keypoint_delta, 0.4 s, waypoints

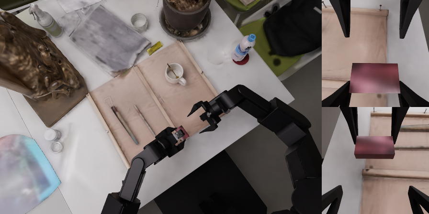R 148 920 101, -66 59 -46, -57 1 82, 84. L 75 918 49, 62 66 42, 58 -2 -82, 57. Camera 1065, 0 98 18, 100 0 0

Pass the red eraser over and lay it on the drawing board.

R500500500503500496497500504 L503504502472506534520503468
